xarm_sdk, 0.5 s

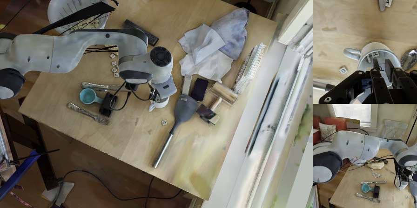R 748 -210 124, -3 2 -100, 63 78 -1, 17. Camera 572 -611 1395, 12 26 -96, 92 -39 1
arm.set_servo_cartesian([748.5, -210.4, 124.5, -179.7, -1.9, 141.3])
arm.set_gripper_position(163)

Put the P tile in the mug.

arm.set_servo_cartesian([757.3, -216.4, 128.9, -179.6, -0.9, 141.0])
arm.set_gripper_position(0)
